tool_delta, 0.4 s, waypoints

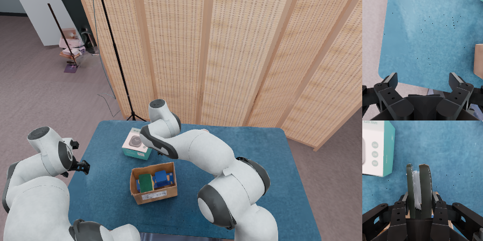R -93 889 589, 0 100 2, 99 0 -11, 34. L -487 852 389, 0 100 0, 99 0 15, 85. Camera 1129, 1 76 65, 100 -1 0

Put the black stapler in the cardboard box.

R404505501498497590466 L500500500500500500500
